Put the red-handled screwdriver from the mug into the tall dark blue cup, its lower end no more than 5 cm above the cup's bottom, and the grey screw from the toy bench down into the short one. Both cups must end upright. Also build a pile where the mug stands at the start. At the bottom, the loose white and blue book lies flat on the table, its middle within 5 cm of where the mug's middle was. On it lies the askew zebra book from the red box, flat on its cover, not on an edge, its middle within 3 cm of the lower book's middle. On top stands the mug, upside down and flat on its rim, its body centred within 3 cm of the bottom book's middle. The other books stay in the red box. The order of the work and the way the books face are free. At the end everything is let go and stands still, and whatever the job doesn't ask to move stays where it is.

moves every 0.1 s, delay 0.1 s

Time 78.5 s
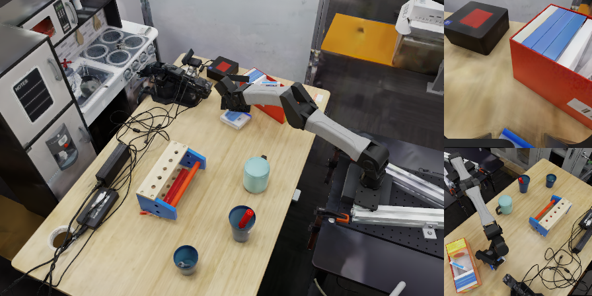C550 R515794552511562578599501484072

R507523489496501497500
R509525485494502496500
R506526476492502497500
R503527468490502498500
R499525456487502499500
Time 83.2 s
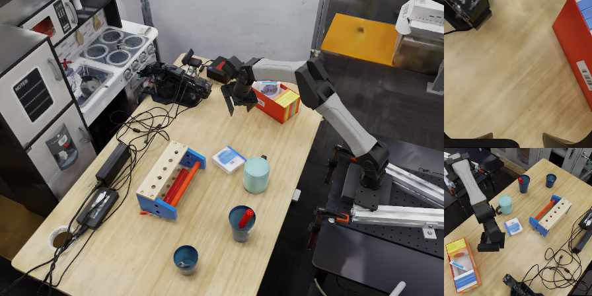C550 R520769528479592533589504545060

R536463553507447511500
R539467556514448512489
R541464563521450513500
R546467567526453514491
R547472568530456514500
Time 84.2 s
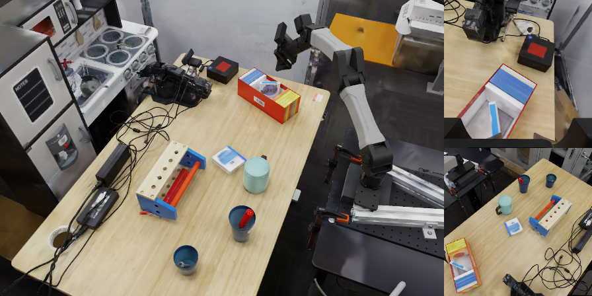C550 R561758575432567528524484596044

R497511495502492500500
R492505493500494500500
R493504493500496500500
R496504494
R499504495
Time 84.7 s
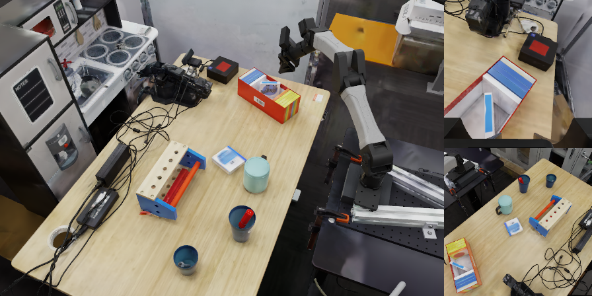C550 R560760575429566526518482597044

R499503496
R499503496
R499503496
R499501497
R499497500
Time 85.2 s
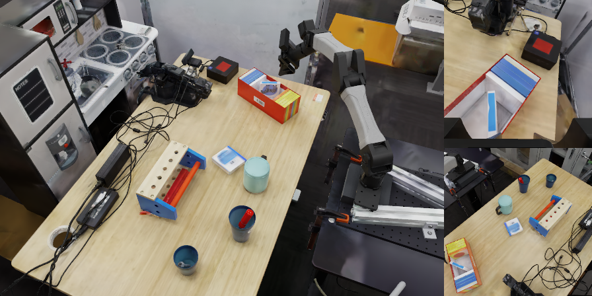C550 R560762574430567524517483597044

R498494501
R499494501
R499495501
R499494502
R500494502
R500494502
R500494502
R500494502
R500495502
R500495502
R500495502
R500495501
R500495501
R500495501
R500496501
R500496501
R500497500
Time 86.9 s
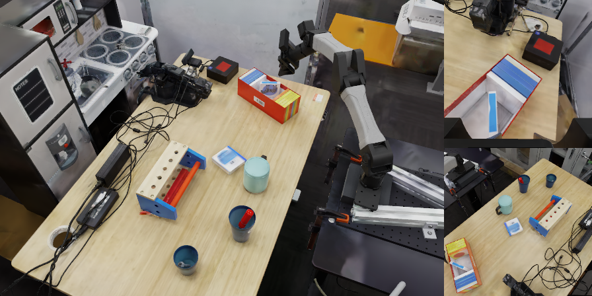C550 R560762574429567524517483597044

hold
hold
hold
R500502500
R500504499
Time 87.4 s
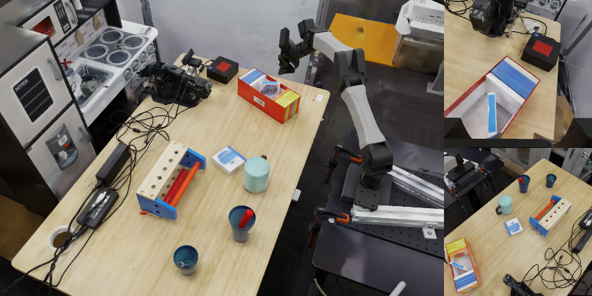C550 R560760574429566524517482597044

R501503499
R498507498498500499500
R495510496498499498500
R488518491497498497500
R481526485496496495500
R476535481494495494500
R475543478493495493500
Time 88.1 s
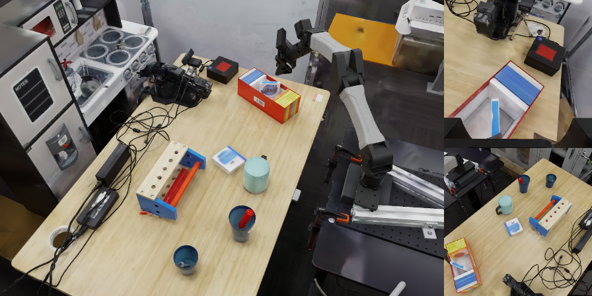C550 R553760572428566522512481597044

R481548478493496492500
R488555478491497491500
R496557481491498491500
R501557483491499491500
R504551486492500491500
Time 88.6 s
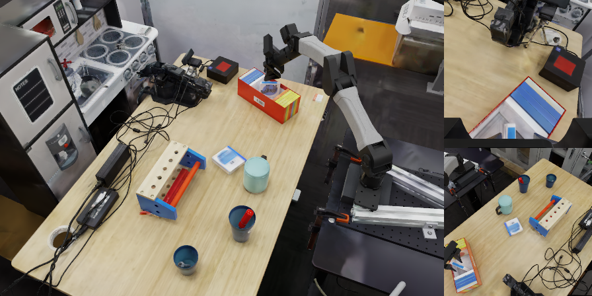C550 R544765566429569516505483598044

R505543488493500492500
R506539489494500493500
R507537490494500494500
R509537491493501494500
R509537491493501494500
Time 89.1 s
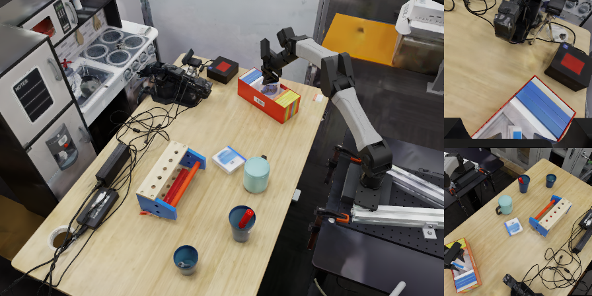C550 R543767565430570515504483598044

R509536491493501494500
R509536491493501494500
R509533491494501494500
R507524493495501496500
R504510496498500498500
hold
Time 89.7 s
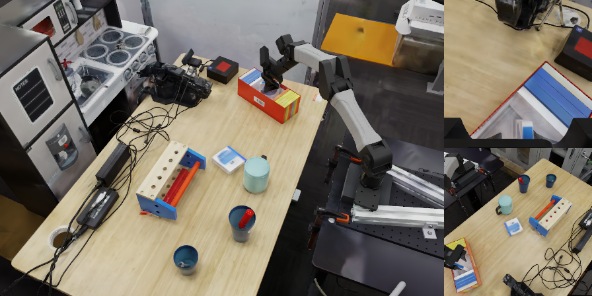C550 R545776563434574511504489599044

hold
hold
hold
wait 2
R499498501
R499496502
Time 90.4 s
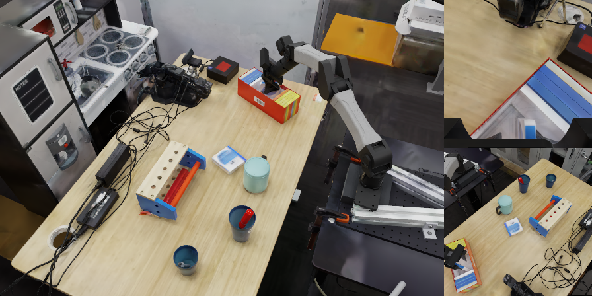C550 R545777562434574510504490599044

R499496503
R499496502
R499496502
R499496502
R499496503
R499495503
R498495503
R498496502
R498496503501500501460
R499496503501500501460
R499496502501500500470
R499497500500500500488
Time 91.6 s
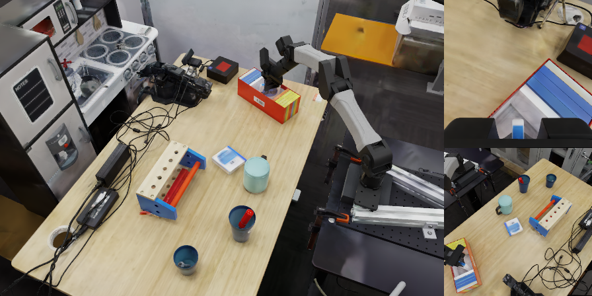C550 R545777563434574511504489599012

R499497500500500500488
R500497501500501500488
R498484505503501502490
R496473509505502503490
R495465510506502503490
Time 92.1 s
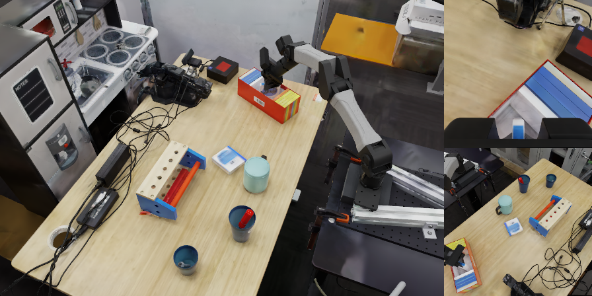C550 R545776563434574511504488599012

R494458510507502503490
R496450503506502502490
R497445496504502501490
R497435491504503500490
R497431489504503500490
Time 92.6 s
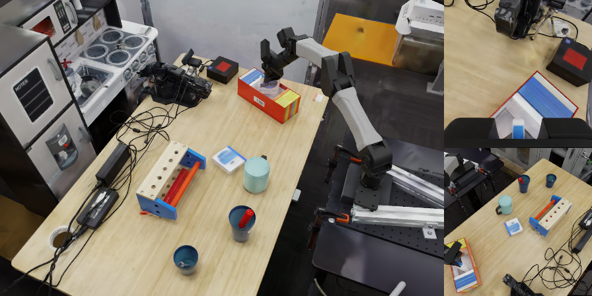C550 R544762565432571516505482598012

R491425490505506504490
R484422493505509508490
R468436481497512514490
R451448471491513519490
R440473454482514521490
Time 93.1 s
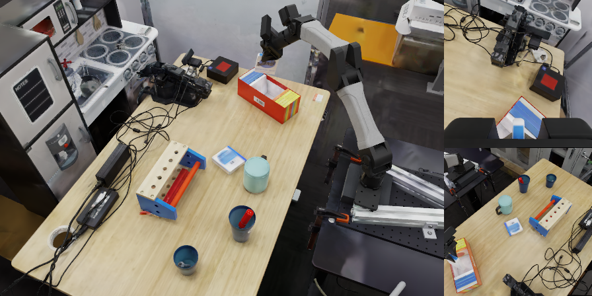C550 R536735560427563526516480597012

R433490444476514522490
R436502438472513522490
R440505437471513523490
R448504437471513522490
R453501437471512522490
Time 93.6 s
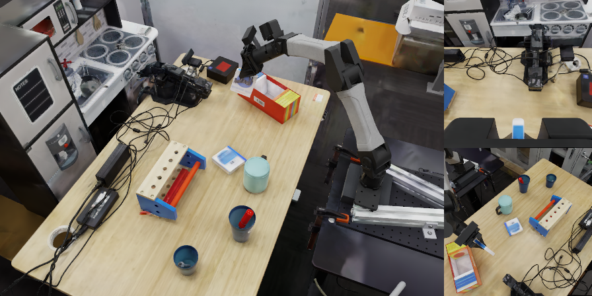C550 R514743533419557516532519593012

R458498436471511521490
R462498433471510521490
R470503429470508518490
R477508426469507516490
R489524428469505509490
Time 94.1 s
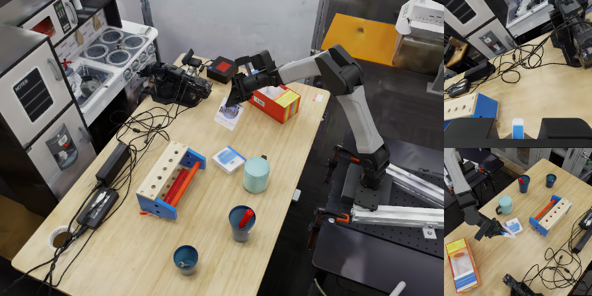C550 R502754504413550506537556574012

R498538430470504504490
R502529449477503502490
R503522464483502502490
R502515483491503501490
R503515493495503499490
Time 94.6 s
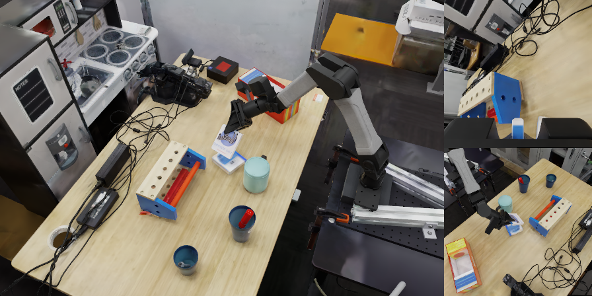C550 R502762486413548497539573556012

R504516495496502498490
R505517495496502497490
R505517495496502497490
R505517495496502497490
R505517495496502497490
R505517495496502497490
R505516495497501497490
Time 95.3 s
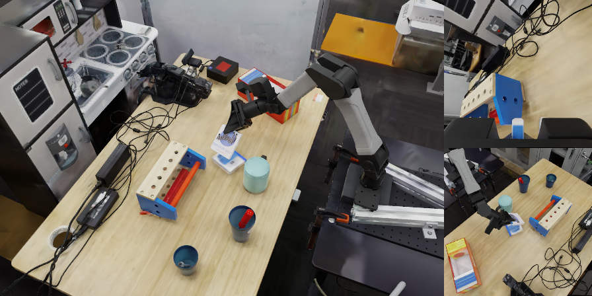C550 R502763486413548497539574555012

R504513495498501498490
R502507497
hold
R499497500
R499497500
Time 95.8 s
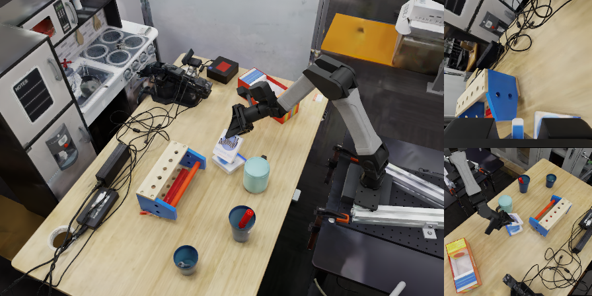C550 R503767485414550497542574553012

hold
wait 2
R494490507499499505490
R488481514499499511490
R490490515495498514490
R492500513491497516490
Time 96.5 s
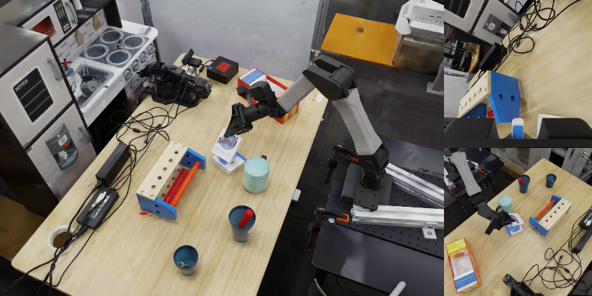C550 R501765485411546497537577552012

R500513513487497515490
R504520511485497514490
R505520510486497514490
R503517509488496513490
R501508509492496512490
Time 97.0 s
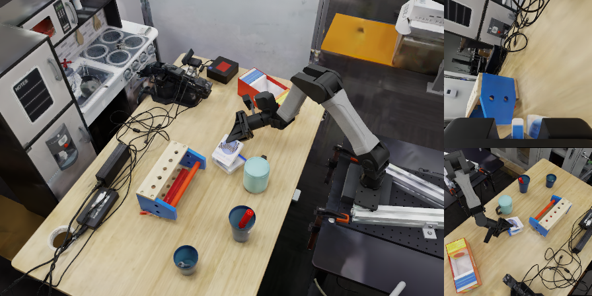C550 R504780488407535490529589535012

R499501509495497510490
R501500500496497506490
R504503491496496502490
R504502492497497501490
R504502493497497501490
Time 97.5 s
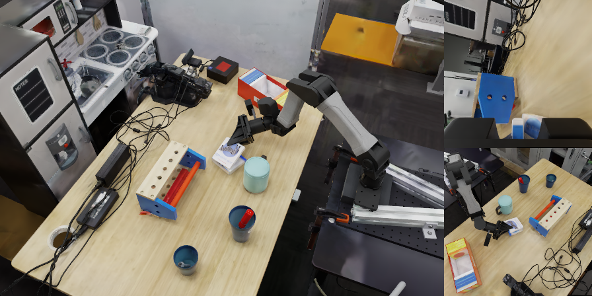C550 R505782488405529487524592530012

R504502496498497501490
R504501497498497501490
R504502497498498500490
R504502497
R503502497
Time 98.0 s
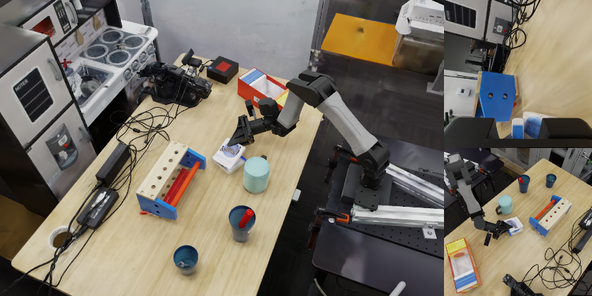C550 R505782487405528486523593530012

R502502498
R501501498
hold
hold
hold
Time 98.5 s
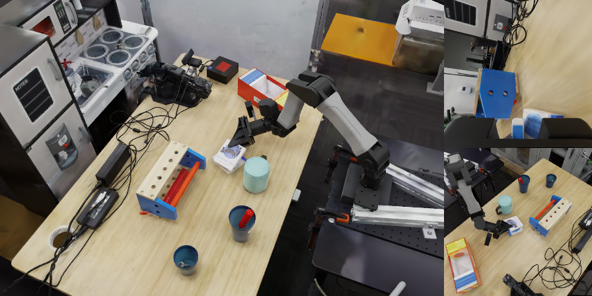C550 R505782486405528484522593529012

R500500501500500500538
R500500501500500500538
R500500501500500500534
R500500501500500500512
hold
hold
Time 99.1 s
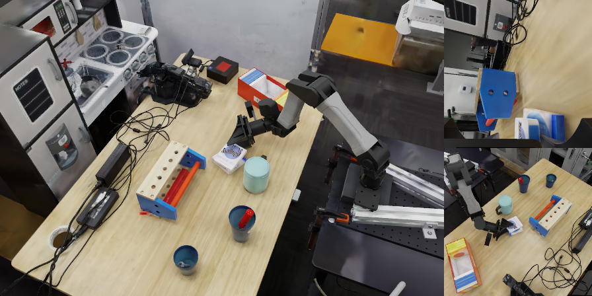C550 R505782486405528484522593529050

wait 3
R502492503502499501500
R504484506504498501500
R513487510504498500500
R520490514504498498500
R523488517506497496500
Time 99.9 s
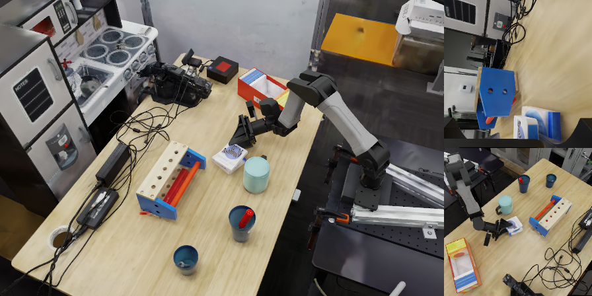C550 R509783488406529483523593528050

R522485518509495494500
R515474512516491491500
R509466507521488489500
R502452507525485490500
R499445511528485492500
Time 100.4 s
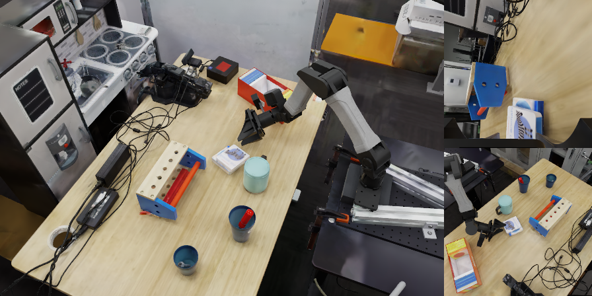C550 R516777493411540480529586541050

R497453509524488493500
R498463504519491494500
R504490498509495494500
R509510495501498493500
R507510496500499495500
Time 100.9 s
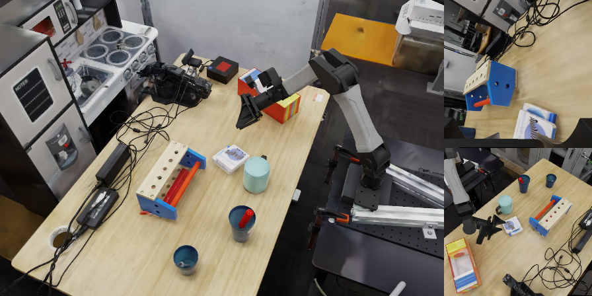C550 R515766495414547478526576559050

R504508498501499496500
R503507498502499497500
R502506499502499497500
R502506499502500497500
R502506499502500497500
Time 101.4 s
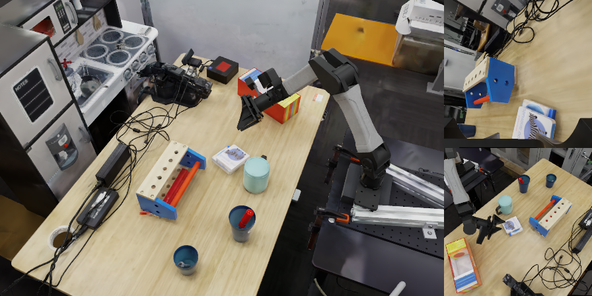C550 R515767495415547477527576559050

R502505500502500497500
R502504501
R501503501
hold
hold
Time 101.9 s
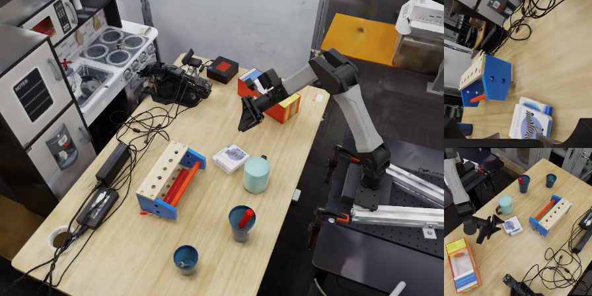C550 R516768495416550478529575560050

R498499501
R498499501
R498498501
R499499500
hold
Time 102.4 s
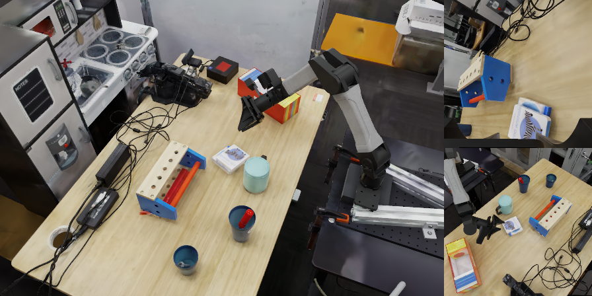C550 R516768495416550478529575560050

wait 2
R504504498507494500500
R509509497515489499500
R515512493524480498500
R520513489530474497500
R523507487535468497500
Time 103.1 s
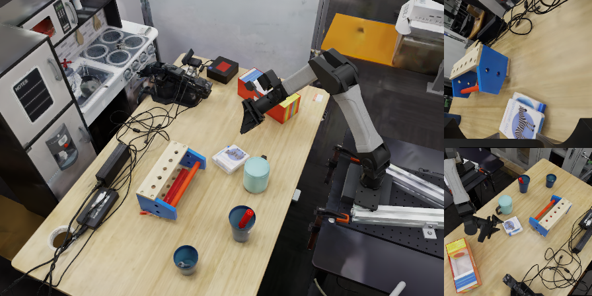C550 R520773493421556475521563575050

R525500488538463498500
R528492490539459499500
R531486493540456501500
R535489493537454502506
R539495490534452502506
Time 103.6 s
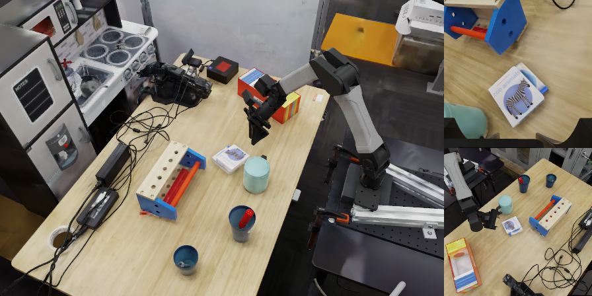C550 R529776489437570467479525595051

R541502482527451503507
R539505476522450503500
R530503470515453505500
R521500467511456507500
R510496469506466508500
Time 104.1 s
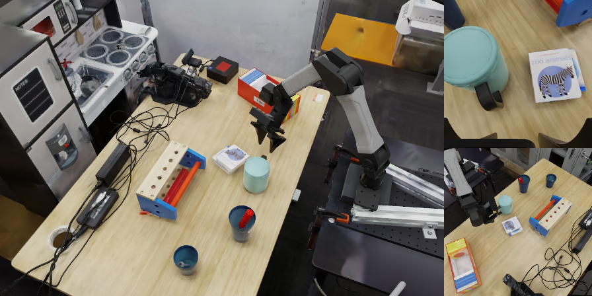C550 R541781481457578454430504571057

R504494472502475508500
R501492486503485506500
R501492497503492504500
R502493500503496503500
R502493500502498502500
